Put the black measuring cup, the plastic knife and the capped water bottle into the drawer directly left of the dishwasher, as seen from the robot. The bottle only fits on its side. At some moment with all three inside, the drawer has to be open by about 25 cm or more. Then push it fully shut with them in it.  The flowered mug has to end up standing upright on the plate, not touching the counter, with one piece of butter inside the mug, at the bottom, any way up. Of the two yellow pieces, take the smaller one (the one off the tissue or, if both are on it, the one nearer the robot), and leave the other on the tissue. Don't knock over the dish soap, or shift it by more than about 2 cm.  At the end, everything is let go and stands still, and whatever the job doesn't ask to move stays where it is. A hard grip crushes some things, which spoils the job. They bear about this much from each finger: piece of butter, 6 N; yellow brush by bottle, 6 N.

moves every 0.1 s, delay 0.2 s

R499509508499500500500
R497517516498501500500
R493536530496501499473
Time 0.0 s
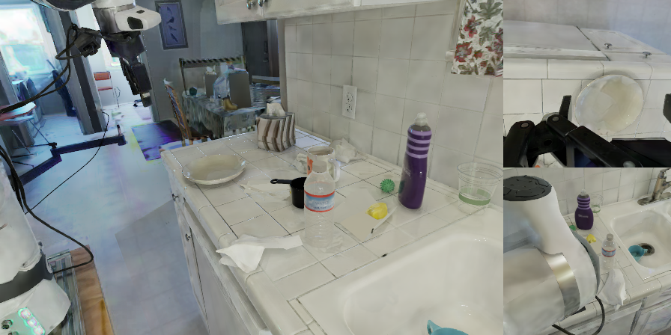C524 R428541448501598521447483583087e343477350

R489551542494502499473
R485563549491503498476
R483569552489504499486
R483571552488505498495
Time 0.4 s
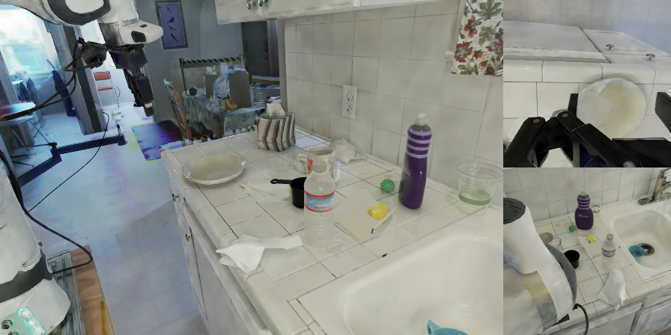C524 R425553457503599516447488584066e348475356

R486571551487505498500
R487570551486505497500
R489568553486505498500
R489568556485505498500
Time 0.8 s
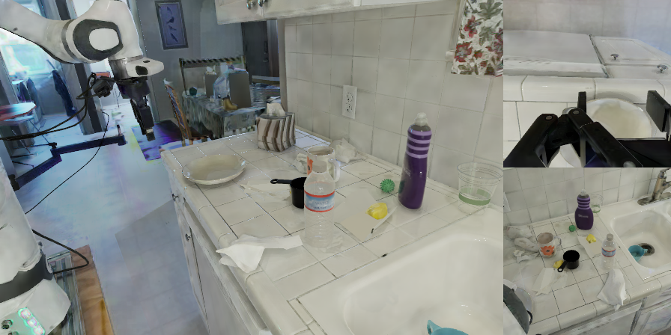C524 R418575471507600502451501587061e359471371

R489569558485506499500
R489571561498504494500
R489573561510503488500
R488569555517501486500
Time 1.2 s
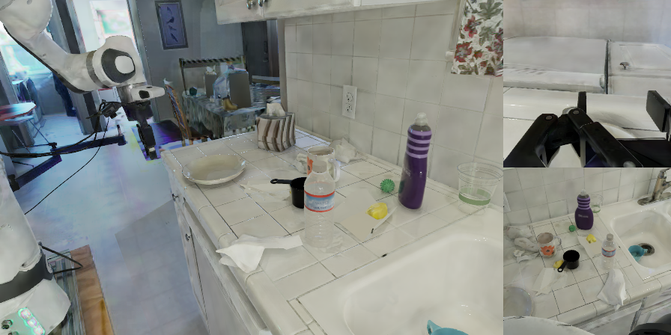C524 R413595484513598488455516588061e377472390

R483562547518500485500
R483556542518500486500
R486552540517500487500
R489554544516500487500
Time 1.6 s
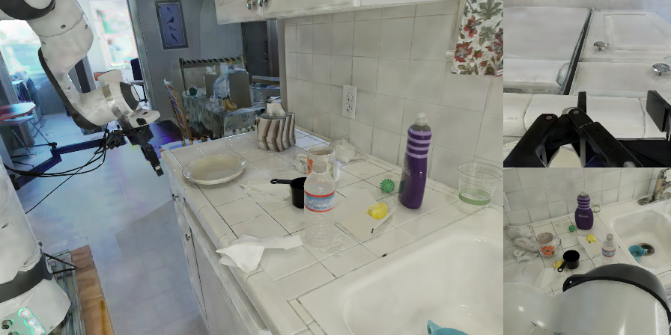C524 R409615499529595506456508589061e390479405

R492556550516500487500
R496557553515500489500
R500558552514500490500
R509554545510500492500
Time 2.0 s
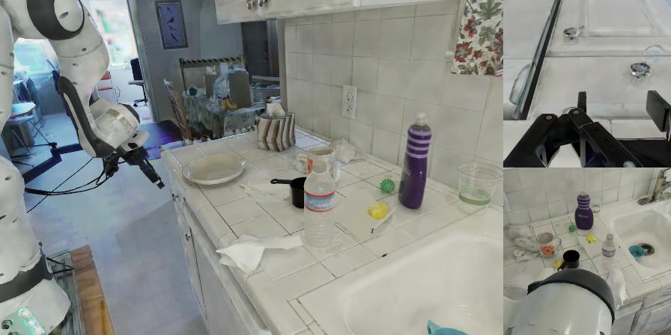C524 R405631510542588521456500590061e393488419

R517549538507500494500
R520540530504501496500
R521532524503501497500
R517522519
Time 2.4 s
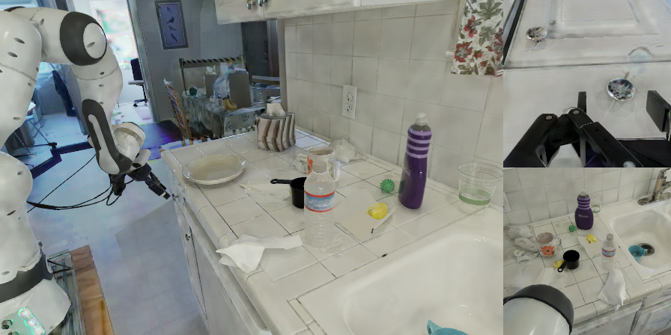C524 R407646519546584527455495589061e395500432

R512515515
R507508512
R505504509
R503501506
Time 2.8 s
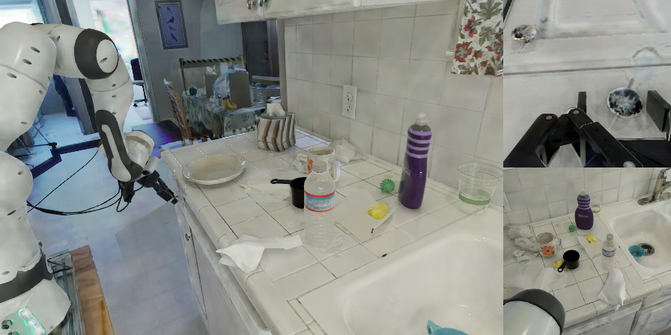C524 R411652522547584528456495590061e397506436

R503500505
R503499504501499498460
R503499504501499498460
R502500503500500499460
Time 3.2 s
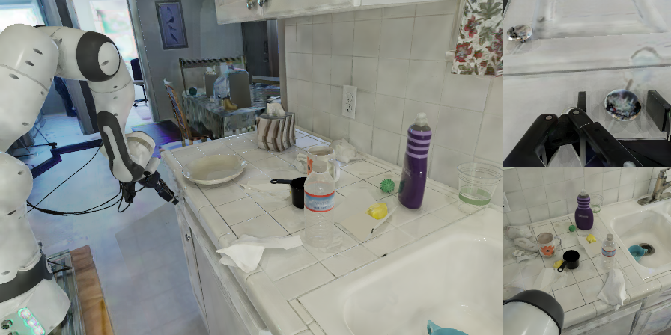C524 R411652523547584528456495590059e397507436

R502500502500500499460
R502501500500500499460
R504502498499501500465
R504502498499501500465
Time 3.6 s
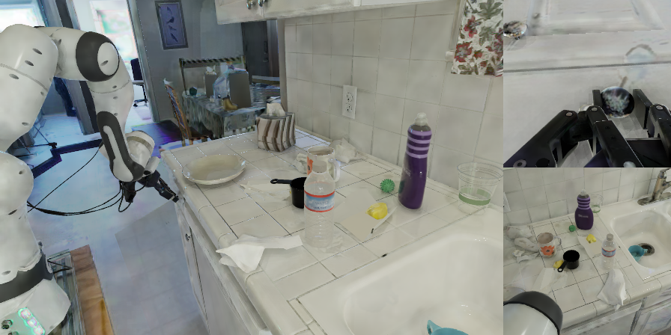C524 R411652525548583529455494589035e396507437

R504502498499501500465
R504502498
R504502498
R504502498
R504502498
R504502498
R504502498
R504502498
R504502498
R504502498
R504502498
R504502498
R504502498
R498502495
R492502492
R478502485498500503490
R464502478496500506490
R444502468494500511490
R426502459491500516490
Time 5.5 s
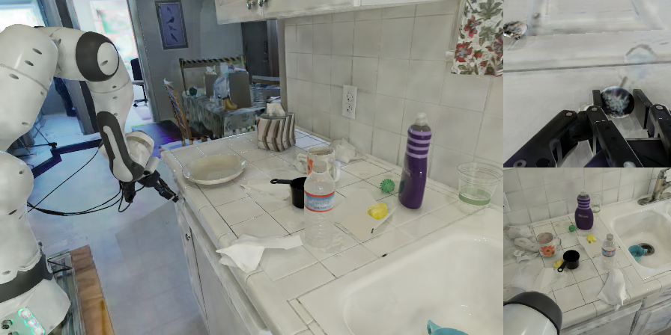C524 R410652524548583529455495589035e395507437

R413502453491499518490
R407502450491498517490
R406502450494498514490
R407501450495498511490
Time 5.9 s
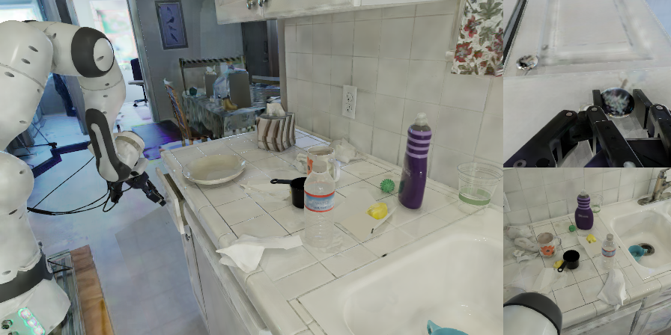C524 R394652516540588524456495590035e393503435

R408501451497499508490
R410501452497499507490
R415501455497499506490
R421501458497499505490
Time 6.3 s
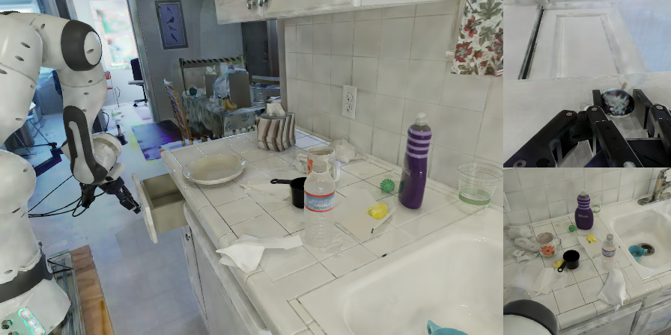C524 R373652505536591523456495589035e386500434

R433500465498500505490
R444500470498500504490
R459500477498500504490
R470500483498500504490
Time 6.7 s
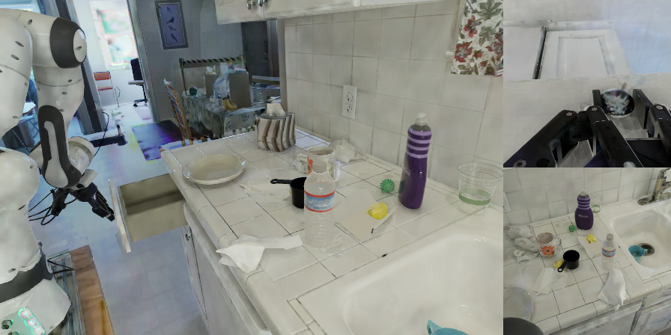C524 R355652496535591523455495589035e379498433

R480500488498500504490
R485500491498500504490
R487500492498500504490
R487500492498500504490
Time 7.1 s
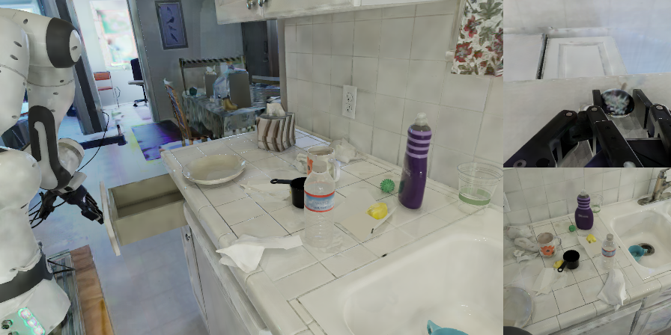C524 R351652494534591523455495589035e377497433

R487500492498500504490
R487500492498500504490
R487500492498500504490
R487500492498500504490
R493500496499500502516
R500500500500500500516
R499490499500500500516
R499479498500500500510
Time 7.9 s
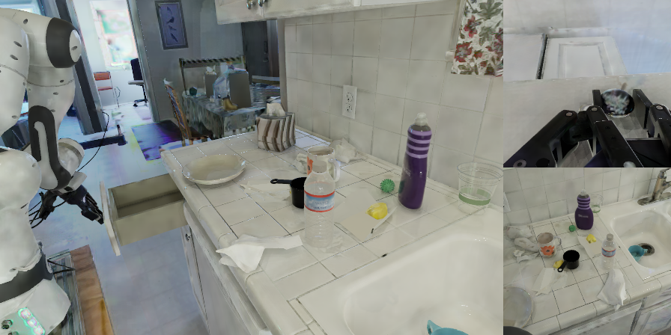C524 R351653494534591523455495589041e377497433

R501468490
R503458481
R513454458
R523453440
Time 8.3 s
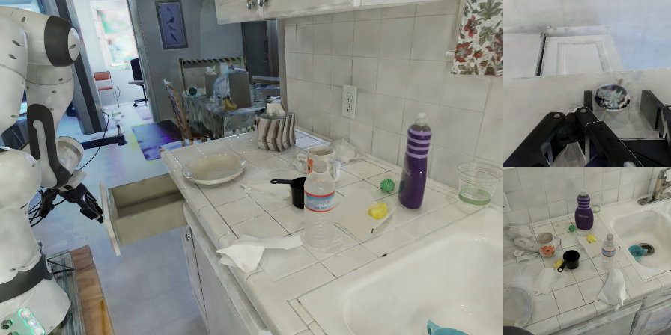C524 R350649494535591524456493590051e376494430

R531456429
R534459426
R531459440499501501500
R526458456499502501500
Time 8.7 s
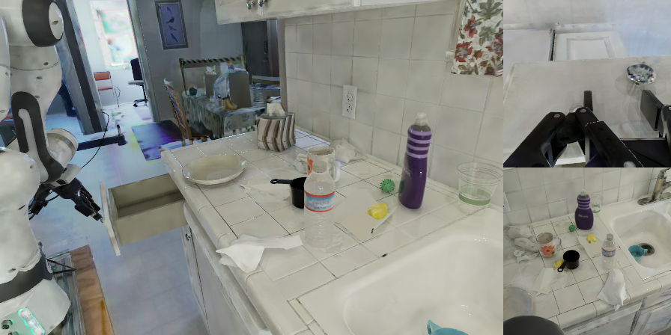C524 R357640480535591523455494589051e376484418

R532448477499503502488
R540439492499503503488
R557437502499504503490
R570440505499504503500
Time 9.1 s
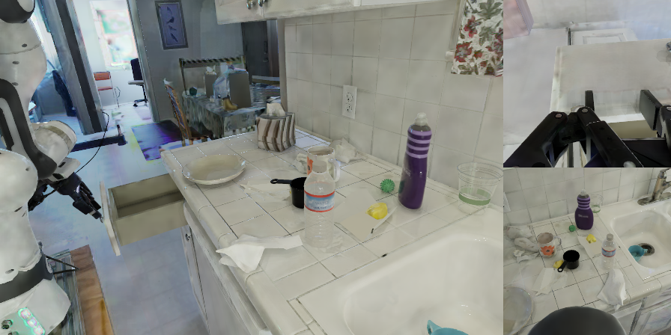C524 R364631472534592520459495591044e374476404

R580450502500504503500
R584459499500503504500
R585469494499503504500
R585476491499503504500
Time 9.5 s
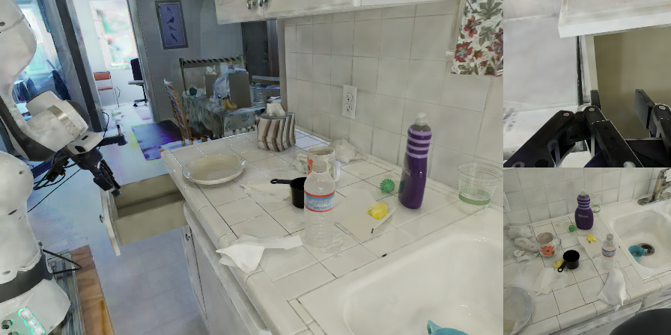C524 R388613477533593516466496594039e373470387

R583480488499504504500
R583481488499504504500
R582480487499504504500
R583479486499504504500
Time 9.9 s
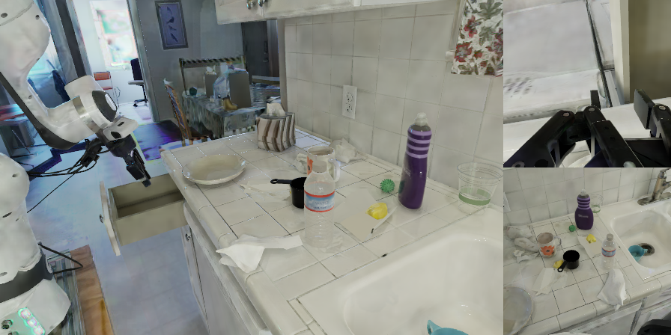C524 R415607474530595511473497596039e376470382

R582478482499504504500
R582479479498504504500
R582479477497504504500
R581480477497504504500
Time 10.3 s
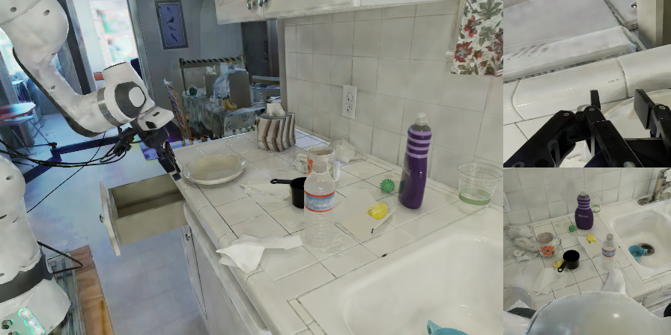C524 R441601469528596510479496598039e380470381

R581481478497503504500
R582482478497503505500
R583484480497503505500
R584487481497503505500
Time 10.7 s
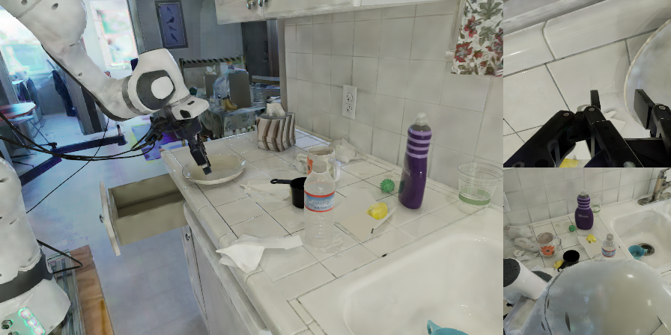C524 R466594461526596506485498599039e385470382

R586491484498502505500
R587495486498502504500
R588499488498501504500
R589502490499501504500
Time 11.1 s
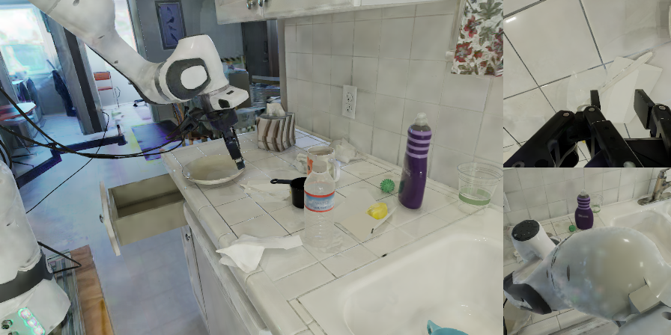C524 R491590454524597503490499599039e393473387

R581503493499500504500
R574502494500499503500
R557500497500498503500
R542499499501498503500
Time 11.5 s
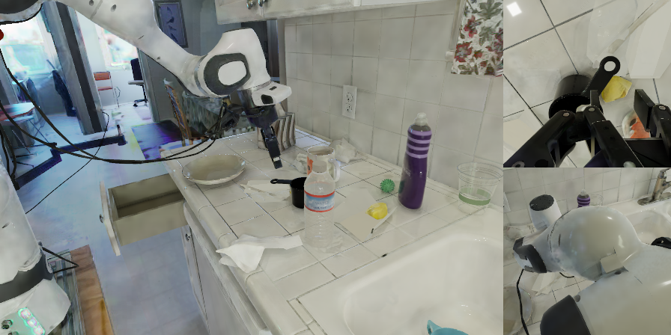C524 R516589449523597501493501600039e405479394

R525498502501498503500
R512498504502498503500
R504499504502498503500
R501499503502498503500
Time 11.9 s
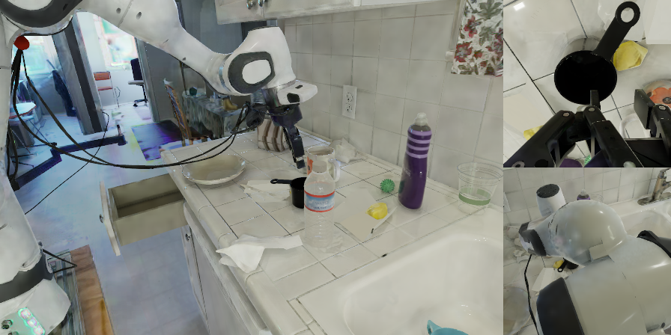C524 R526589448523597500493502600039e412483398

R499499502502498503500
R499499502502498503500
R500499502502498502500
hold
